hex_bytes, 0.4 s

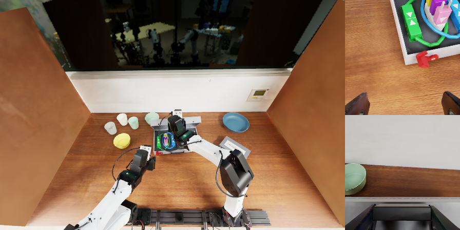R 8 639 548, -6 39 92, 100 0 7, 44. L -159 756 353, 10 68 73, 99 1 -14, 65. Camera 878, -2 74 68, 100 2 0

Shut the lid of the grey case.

6097FA6EC80D82F7FE94E800800800800800800509
